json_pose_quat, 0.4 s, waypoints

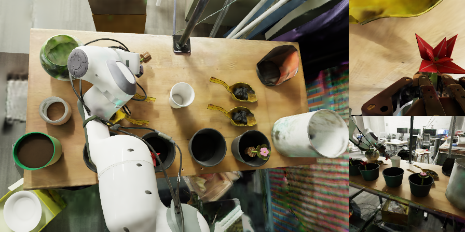R 789 181 46, 39 -45 -80, 77 64 1, 8. Camera 444 211 842, 16 -21 -97, -2 -98 21
{"arm": {"position": [0.789, 0.181, 0.046], "rotation": [0.286, 0.403, 0.860, -0.128], "gripper": 0.008}}

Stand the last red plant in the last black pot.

{"arm": {"position": [0.722, 0.138, 0.137], "rotation": [0.166, 0.208, 0.945, -0.188], "gripper": 0.000}}
